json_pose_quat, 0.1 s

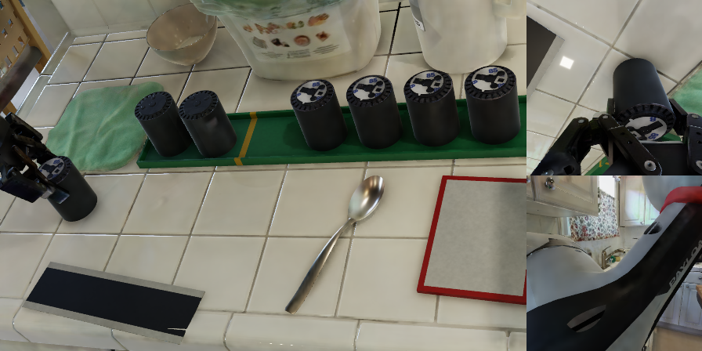R 551 481 61, 18 -29 -94, 86 50 1, 61. Camera 0 -202 708, 60 39 -70, 24 -92 -31
{"arm": {"position": [0.551, 0.481, 0.061], "rotation": [0.153, 0.492, 0.853, -0.082], "gripper": 0.061}}

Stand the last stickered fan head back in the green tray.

{"arm": {"position": [0.548, 0.466, 0.108], "rotation": [0.149, 0.488, 0.856, -0.087], "gripper": 0.020}}
